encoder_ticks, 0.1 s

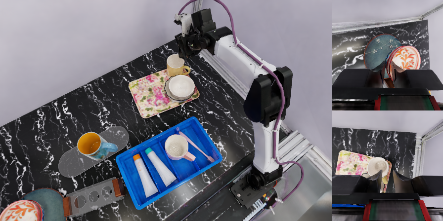R joints -9 129 117 -33 -9 -9, 581 -379 143, 71 4 -70, 6 -100 0, 34. L joints 18 68 35 -12 -18 -56, 294 435 103, 54 51 -66, 84 -27 47, 19. Camera 153 2 757, 35 -24 -91, -56 -83 0
1941,3516,3379,1669,1946,1942,34,2257,2821,2448,1911,1841,1407,19

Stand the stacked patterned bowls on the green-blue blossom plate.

1941,3514,3380,1668,1946,1942,34,2274,2875,2410,1973,1838,1421,0
